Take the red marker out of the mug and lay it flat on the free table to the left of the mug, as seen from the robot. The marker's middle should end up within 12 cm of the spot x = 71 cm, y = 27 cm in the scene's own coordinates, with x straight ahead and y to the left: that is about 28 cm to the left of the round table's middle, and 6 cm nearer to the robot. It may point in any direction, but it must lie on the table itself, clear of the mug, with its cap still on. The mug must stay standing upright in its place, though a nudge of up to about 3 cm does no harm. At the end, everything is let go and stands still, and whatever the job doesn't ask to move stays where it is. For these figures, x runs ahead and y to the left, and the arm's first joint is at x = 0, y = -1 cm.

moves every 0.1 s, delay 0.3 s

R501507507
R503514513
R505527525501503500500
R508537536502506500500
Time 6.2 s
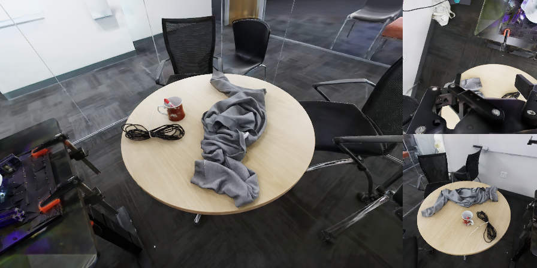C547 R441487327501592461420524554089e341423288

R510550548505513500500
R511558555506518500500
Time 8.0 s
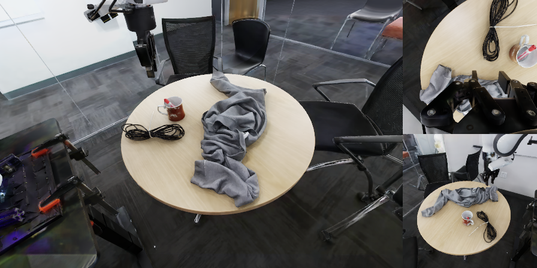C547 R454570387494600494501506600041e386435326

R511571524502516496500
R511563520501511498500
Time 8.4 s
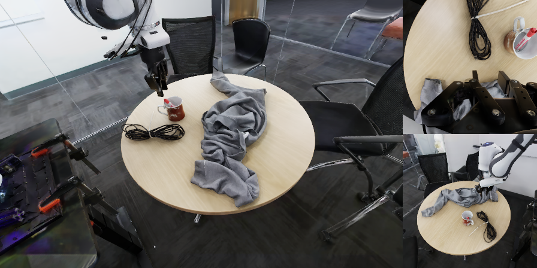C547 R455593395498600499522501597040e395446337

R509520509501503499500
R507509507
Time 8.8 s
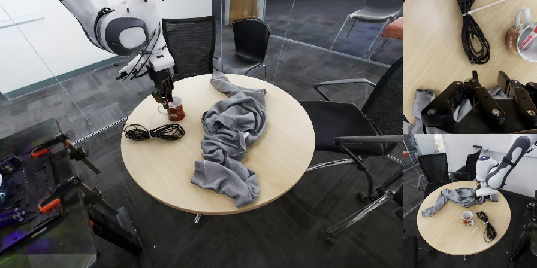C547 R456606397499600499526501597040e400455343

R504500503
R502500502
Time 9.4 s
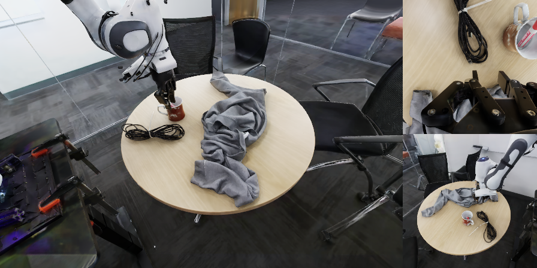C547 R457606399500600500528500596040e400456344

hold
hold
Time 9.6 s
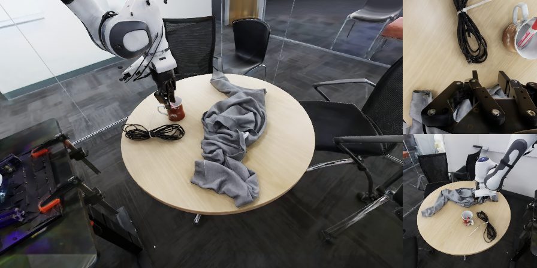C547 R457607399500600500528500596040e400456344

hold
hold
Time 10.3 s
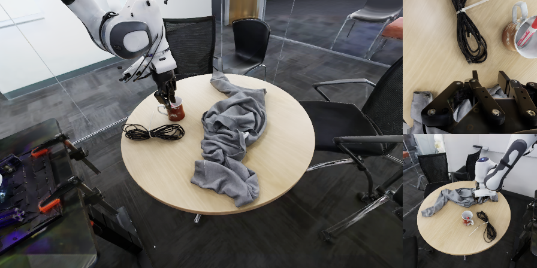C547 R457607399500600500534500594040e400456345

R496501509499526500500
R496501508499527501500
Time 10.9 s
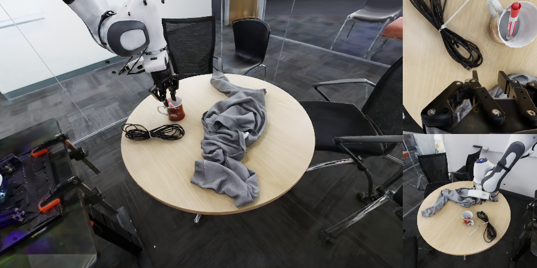C547 R456607404501600502568498574040e395457350

R494501507498527502500
R493501507499527502500
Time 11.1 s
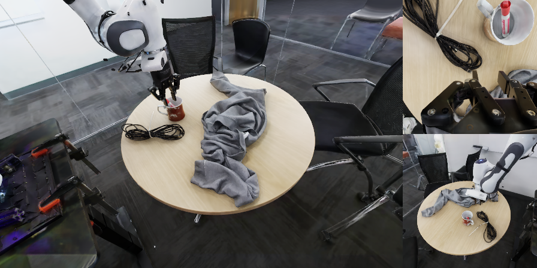C547 R456607405502600502577497563040e394458351

R493501506499527503500
R493501507498527503500
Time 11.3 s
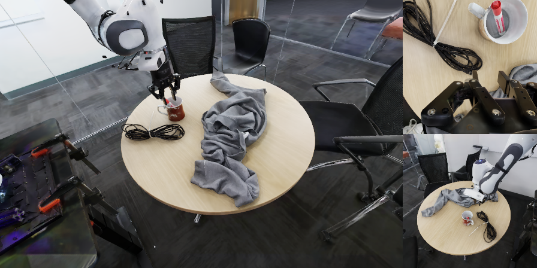C547 R455607407502600502585497552040e393458353

R493501508498527503500
R492502509498527503500
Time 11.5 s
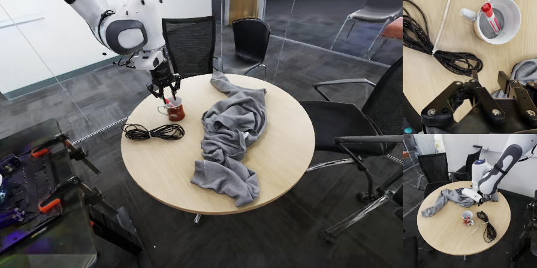C547 R454607408502600502592497540040e391459354

R491502510498527503500
R491503510498527503500
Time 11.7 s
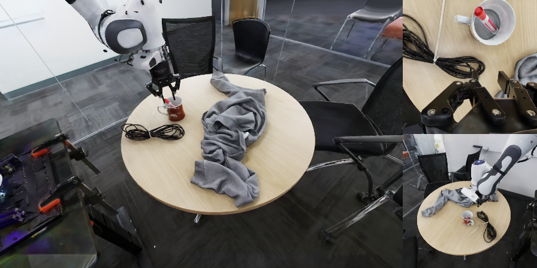C547 R454607409502600502596498526040e390460355

R492503510499527502500
R492503510499527502500
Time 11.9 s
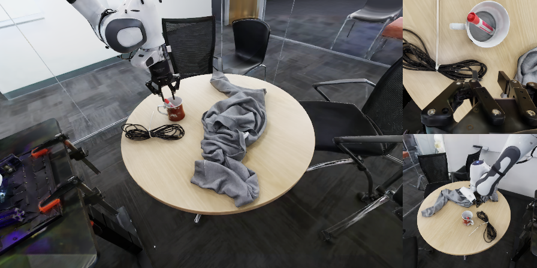C547 R453607411502600501599498513040e388460357

R492503510499527503500
R492503510498527503500
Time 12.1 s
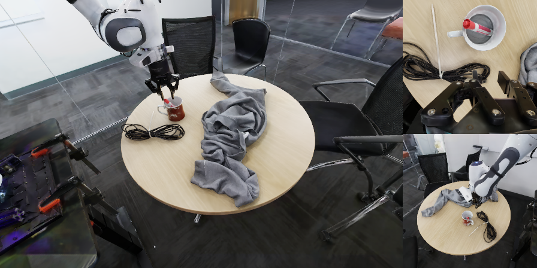C547 R452607413502600501600498499040e387461359

R493503510498527503500
R493503510498527503500
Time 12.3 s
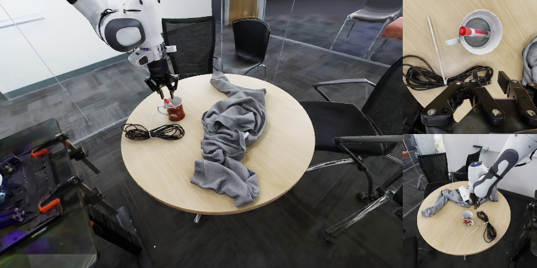C547 R451608415502600502599498485040e385462360

R492504510499527503500
R492505510499527503500
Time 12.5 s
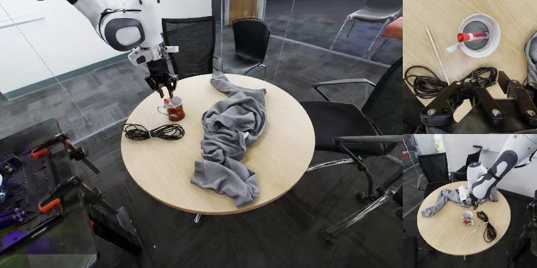C547 R451608417502600501596498472040e384463361

R492505510499527503500e482514516
R493505510498527503500e478516517
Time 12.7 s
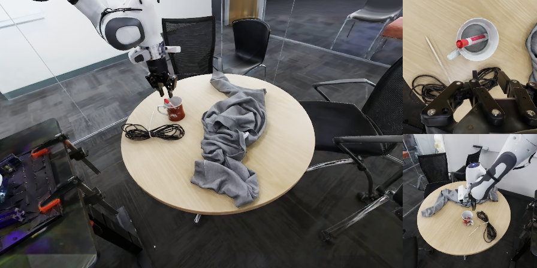C547 R450608419502600501591499459040e382464363

R493505511498527502500
R492506512498527502500
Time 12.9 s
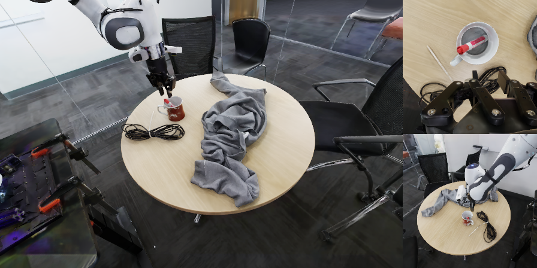C547 R449609421502600502584499446040e380466365

R493507511499527502500
R494508510498527502500
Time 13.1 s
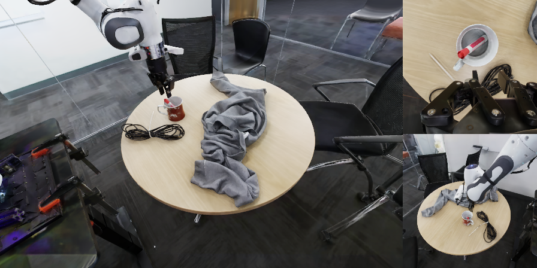C547 R448609422502600501576500435040e377468367

R495509512498526501500e399616537
R497511513502521500500e407624527
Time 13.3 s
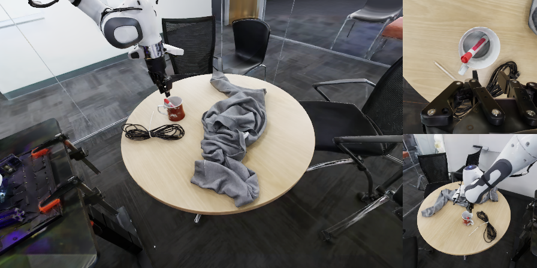C547 R447609424501600502566501425040e371471370

R502512513501512497500e432606516
R505513510500505496500e459579507
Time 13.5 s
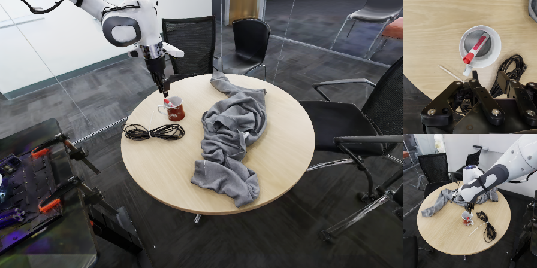C547 R445609424497600502553504415040e361479375

R506514502498501497500
R507513494497501500500
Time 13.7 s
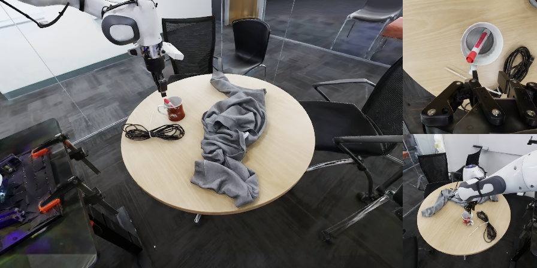C547 R444608427497600506545507411040e349491378

R507507491498502502500
R506503492499502504500
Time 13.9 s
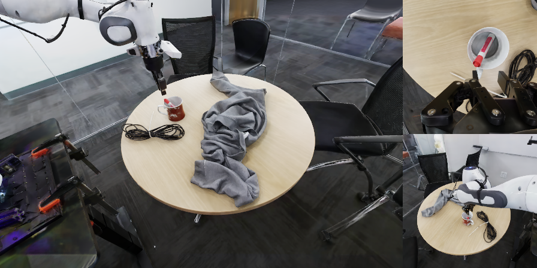C547 R444610429501600505546504411040e343501379

R503501494500503504500
R502502495500502504500
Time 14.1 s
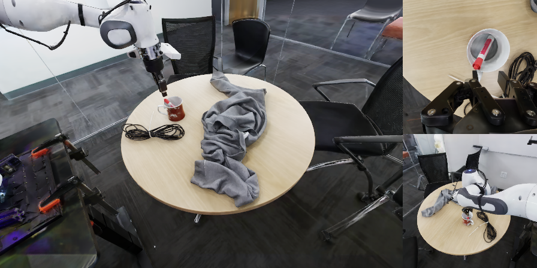C547 R445612429503600504546502411040e341504379

R501502497500502503500
R499502499
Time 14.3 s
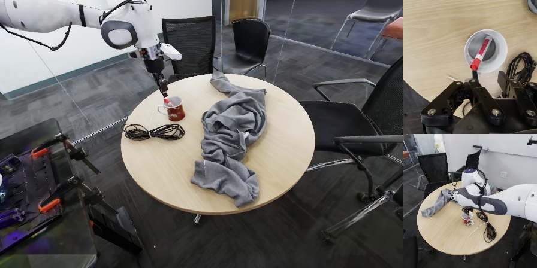C547 R445611428502600503546502411040e342505379

R497501501
R496501502
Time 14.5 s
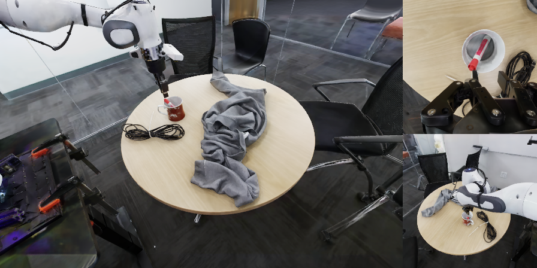C547 R446612427500600503544503410040e344505379

R496501501
R497501500
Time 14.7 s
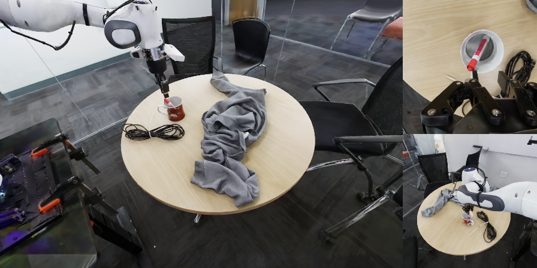C547 R446612427499600504544503410040e344505379

R498501499
hold
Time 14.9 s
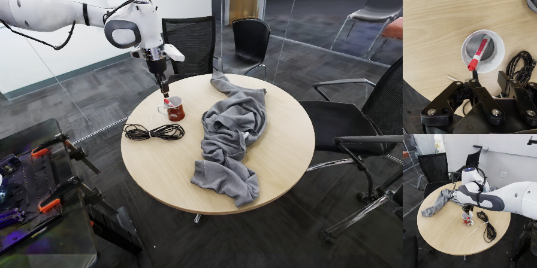C547 R446612427499600504544504410040e344505379

hold
hold
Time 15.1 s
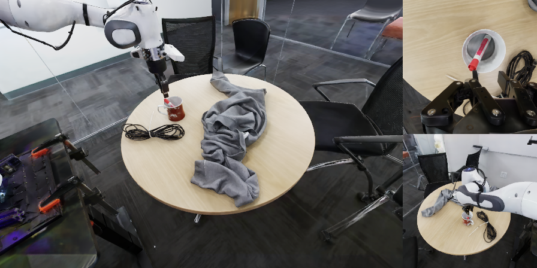C547 R446612427499600504544504410040e344505379

hold
hold
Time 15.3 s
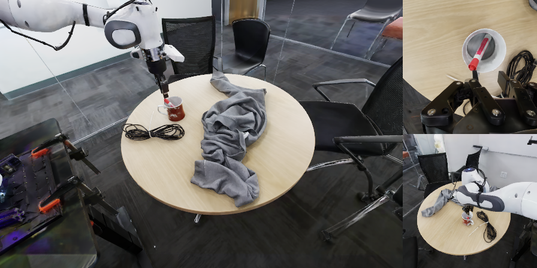C547 R445612427499600504544504410040e344505379

hold
hold
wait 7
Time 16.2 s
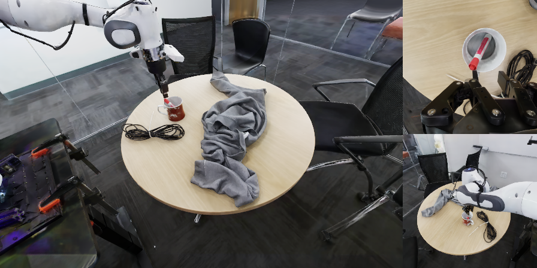C547 R445612427499600504544504410040e344505379

hold
R500497500499495499500
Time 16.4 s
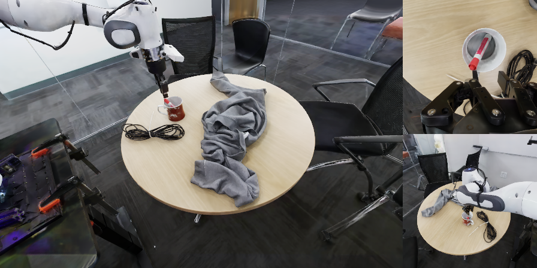C547 R445612427499600504544504410040e344505379

R500494500499490499500
R500492500499481500500e505485500
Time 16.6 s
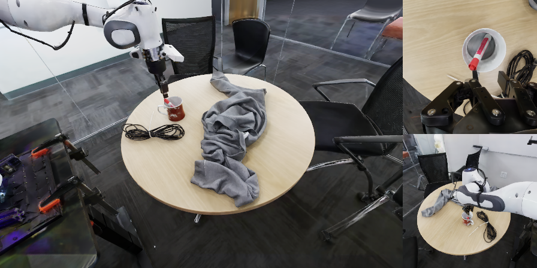C547 R445612427499600504544504410040e344504379

R501490500499474500500e507482500
R502489500500466501500
R502489501500460501500
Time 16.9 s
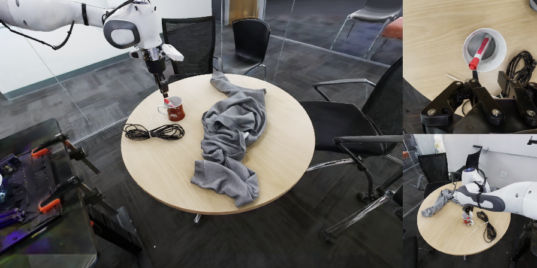C547 R445611427500600503550503414040e344504379

R504490501500457502500
R504492500500455501500e514482500
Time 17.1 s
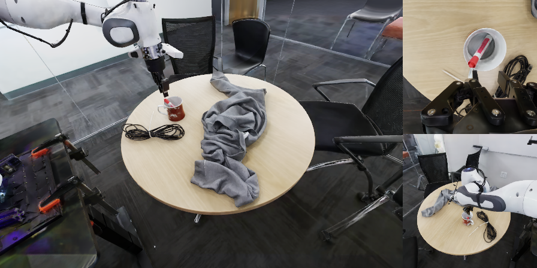C547 R445610427500600502563501422040e344502379

R505493501500454501500e515483500
R505493502500453502500
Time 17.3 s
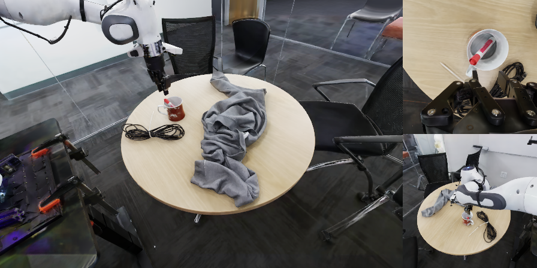C547 R445608427500600502578501437040e344500379

R505492504500453502500
R507493504500453502500
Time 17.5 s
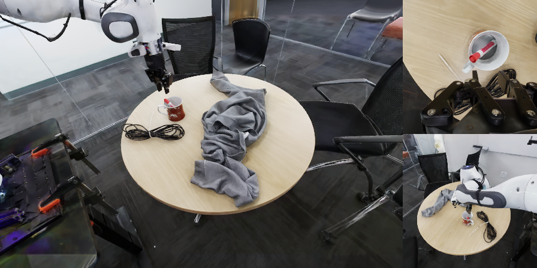C547 R446607427500600501590500456040e345498379

R508494504500453501500
R509496504499453501500
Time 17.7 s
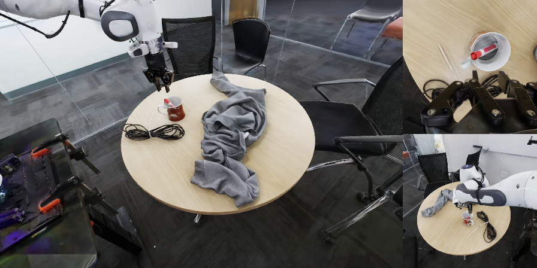C547 R446606427499600500598501479040e346496379

R509497504499453500500e517489499
R510497504499453500500e518488499
